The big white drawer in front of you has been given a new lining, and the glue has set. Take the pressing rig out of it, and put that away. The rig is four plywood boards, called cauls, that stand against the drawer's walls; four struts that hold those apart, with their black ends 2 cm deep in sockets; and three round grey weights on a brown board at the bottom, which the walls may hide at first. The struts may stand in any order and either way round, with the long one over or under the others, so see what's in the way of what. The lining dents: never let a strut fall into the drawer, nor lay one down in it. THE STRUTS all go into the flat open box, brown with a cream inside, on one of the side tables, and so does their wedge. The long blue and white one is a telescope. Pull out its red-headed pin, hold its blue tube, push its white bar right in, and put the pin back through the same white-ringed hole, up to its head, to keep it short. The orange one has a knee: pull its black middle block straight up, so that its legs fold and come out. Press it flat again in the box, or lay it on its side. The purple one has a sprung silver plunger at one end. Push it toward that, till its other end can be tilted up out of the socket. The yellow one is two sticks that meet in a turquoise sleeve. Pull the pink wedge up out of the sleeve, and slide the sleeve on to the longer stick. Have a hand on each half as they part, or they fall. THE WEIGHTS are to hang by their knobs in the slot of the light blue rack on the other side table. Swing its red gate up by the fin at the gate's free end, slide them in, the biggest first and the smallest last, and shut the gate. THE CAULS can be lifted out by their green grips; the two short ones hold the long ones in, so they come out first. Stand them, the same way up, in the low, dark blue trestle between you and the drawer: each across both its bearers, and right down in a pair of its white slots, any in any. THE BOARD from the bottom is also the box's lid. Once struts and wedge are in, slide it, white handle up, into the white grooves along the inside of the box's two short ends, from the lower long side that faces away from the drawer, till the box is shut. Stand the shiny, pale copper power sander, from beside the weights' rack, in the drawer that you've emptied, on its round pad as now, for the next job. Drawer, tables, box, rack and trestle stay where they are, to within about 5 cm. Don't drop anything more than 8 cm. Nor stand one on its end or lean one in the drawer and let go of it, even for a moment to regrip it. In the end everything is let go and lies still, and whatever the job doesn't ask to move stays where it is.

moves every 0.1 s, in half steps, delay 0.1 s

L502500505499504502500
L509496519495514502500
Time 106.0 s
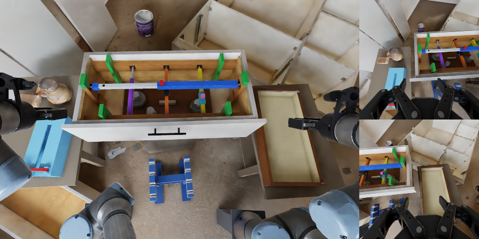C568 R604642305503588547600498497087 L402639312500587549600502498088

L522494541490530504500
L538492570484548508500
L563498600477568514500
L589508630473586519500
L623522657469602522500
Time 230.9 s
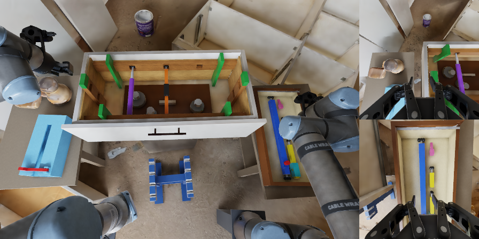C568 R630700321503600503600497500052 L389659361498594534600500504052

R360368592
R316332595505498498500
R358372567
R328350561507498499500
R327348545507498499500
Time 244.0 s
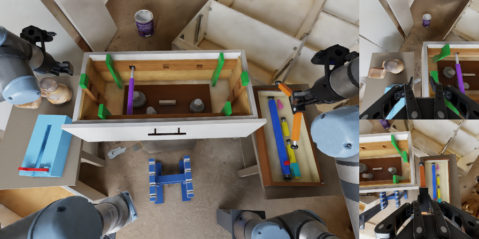C568 R599635317500599517600500501025 L389659361499594534600500504052

hold
R496500505
R496500505
R496500505
R496500505
R496500505
hold
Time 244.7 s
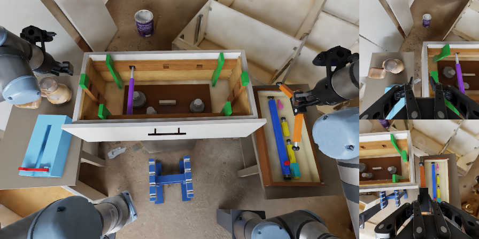C568 R600635316500599517600500501025 L389659361499594534600500504052

hold
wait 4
R504510500
R515542506
R530590512
R546644515
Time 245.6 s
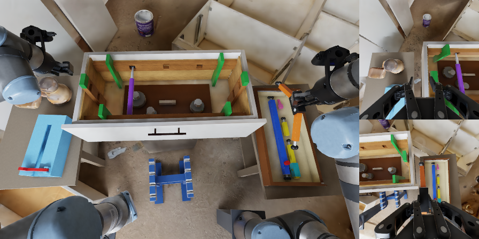C568 R600636317500599517600500501025 L389659361499594534600500504052

R564698512
R580740496502502501490
R567698491
R572714472
R577722450
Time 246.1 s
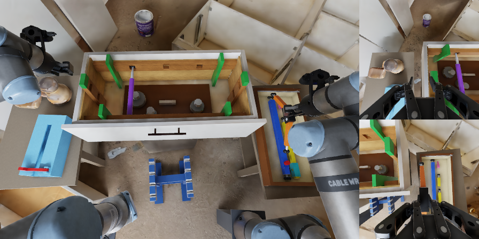C568 R608661319500598517600500500025 L389659361499594534600500504052

R579734429
R563686437
R558674427
R548648427
R538618435
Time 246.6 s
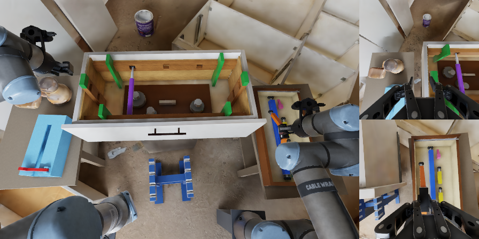C568 R619694310500598518600500500025 L389659361499594534600500504052

R526584452
R515550469
R508528482
R504514491
R502508494
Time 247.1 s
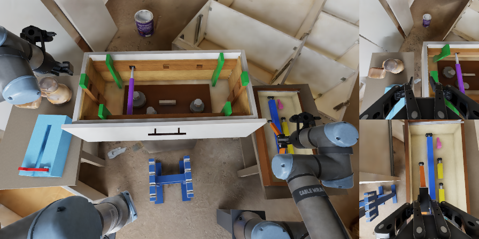C568 R623706304500598518600500500025 L389659361499594534600500504052

R502504496
hold
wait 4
R499510502
R499522502
R499530502
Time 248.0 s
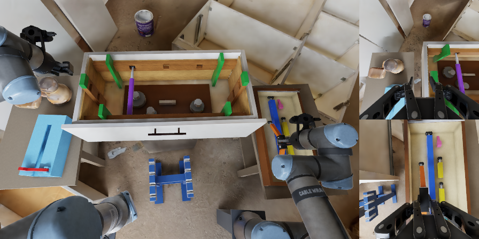C568 R623707303500598518600500500025 L389659361499594534600500504052

R499536502
R499536502
R500536500
R500534500
R500534500
